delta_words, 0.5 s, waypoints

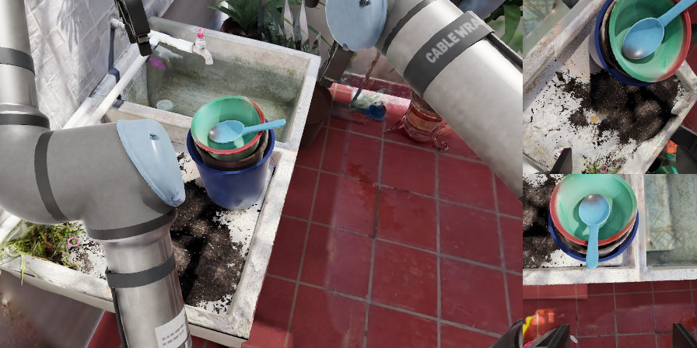R 125 461 557, -21 97 11, 29 -5 96, 87. L -236 468 625, 10 96 -28, 47 -29 -83, 88. Camera 884, 0 82 57, 100 0 0

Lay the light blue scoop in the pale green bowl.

R up 1 near 1 tipaway 0 open 1 L right 0
